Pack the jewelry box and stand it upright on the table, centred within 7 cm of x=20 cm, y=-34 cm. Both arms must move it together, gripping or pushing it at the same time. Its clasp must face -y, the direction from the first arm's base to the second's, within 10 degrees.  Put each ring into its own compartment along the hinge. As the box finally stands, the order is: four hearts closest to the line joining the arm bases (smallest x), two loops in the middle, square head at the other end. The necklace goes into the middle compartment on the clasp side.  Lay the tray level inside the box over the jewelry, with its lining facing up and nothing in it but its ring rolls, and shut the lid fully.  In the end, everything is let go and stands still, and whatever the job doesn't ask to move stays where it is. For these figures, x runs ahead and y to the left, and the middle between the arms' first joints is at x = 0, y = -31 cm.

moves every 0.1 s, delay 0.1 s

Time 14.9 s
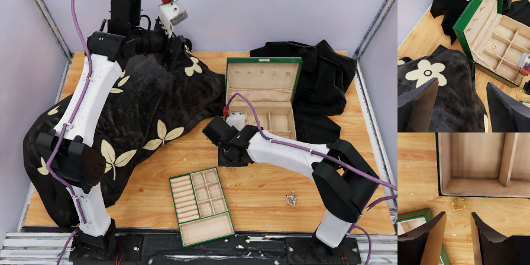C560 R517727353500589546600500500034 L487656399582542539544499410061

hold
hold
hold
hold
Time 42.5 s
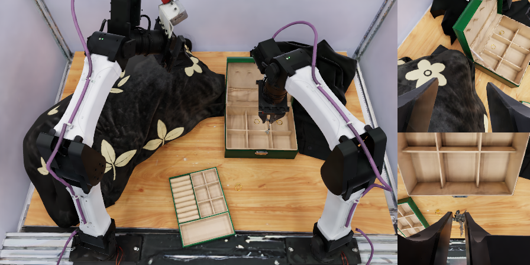C560 R542696372501597524600500496018 L487656399582542539544499410061

R499503503
hold
hold
hold
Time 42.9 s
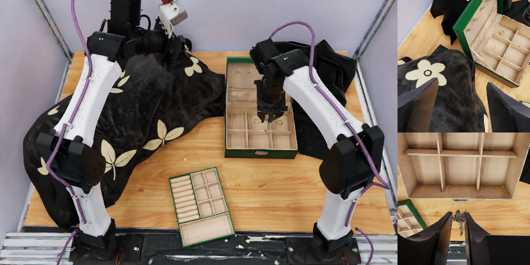C560 R541697373501597524600500498018 L487656399582542539544499410061

hold
R500507500
R500513501501501500490
R500529502504501500490
R500542502506501500490
R499547505509501500490
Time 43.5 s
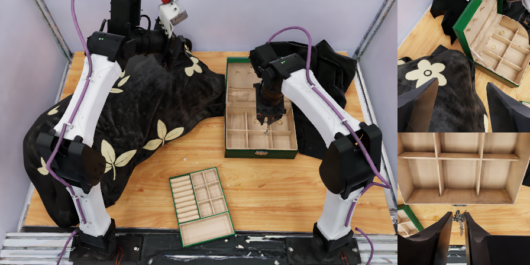C560 R542704373502597523600498498018 L487656399582542539544499410061

R496541512514501502490
R494530517516501504490
R494523517515501504490
R494516516513501504490
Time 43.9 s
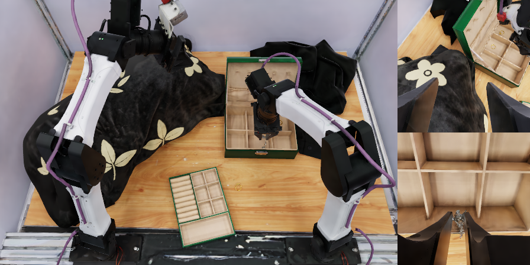C560 R543722372505596526600496498018 L487656399582542539544499410061

R494513513511501504490
R496513509508502503490
R497515507506502503490
R498515505504501502490
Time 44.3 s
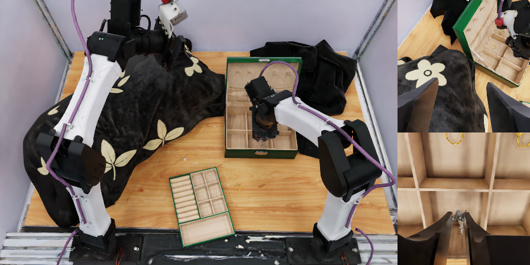C560 R542729374503594533600498498018 L487656399582542539544499410061

R498517503503501502490
R499513502
R499510500
R499506500
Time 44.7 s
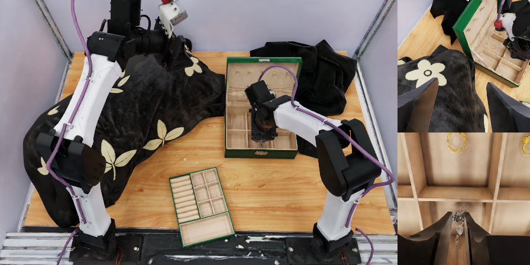C560 R541732375502593536600499498018 L487656399582542539544499410061

R500504499
R501504497500501500514
R501504497499501500512
R501504496499501500511
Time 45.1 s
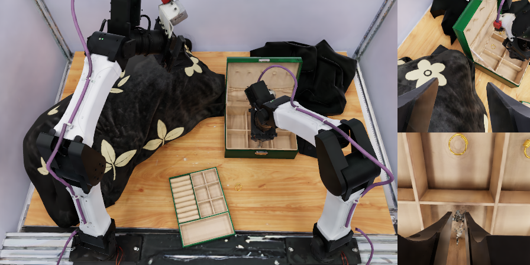C560 R541733376501593537600500498023 L487656399582542539544499410061

R500502498
R500501498
hold
R500492500
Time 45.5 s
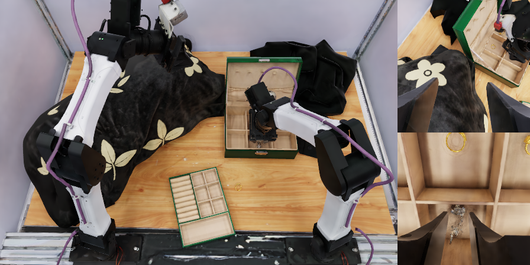C560 R541733375501593536600499497029 L487656399582542539544499410061

R500485500
R500466500
R499448500
R497437500
